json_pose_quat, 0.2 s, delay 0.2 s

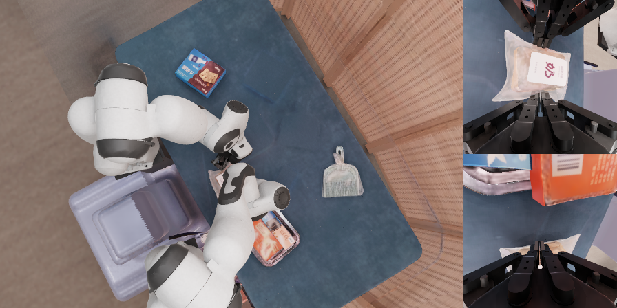R 289 -42 45, -34 27 -90, -93 -20 30, 1. L 271 47 44, -36 -43 -83, -86 -20 47, 2. Camera 272 -45 1383, 4 9 -99, 92 -39 0
{"right": {"position": [0.289, -0.042, 0.045], "rotation": [0.009, 0.743, -0.631, -0.224], "gripper": 0.001}, "left": {"position": [0.271, 0.047, 0.044], "rotation": [0.292, 0.773, -0.563, -0.021], "gripper": 0.002}}

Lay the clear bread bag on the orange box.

{"right": {"position": [0.287, -0.044, 0.050], "rotation": [0.009, 0.742, -0.631, -0.227], "gripper": 0.000}, "left": {"position": [0.272, 0.040, 0.048], "rotation": [0.293, 0.773, -0.562, -0.020], "gripper": 0.000}}
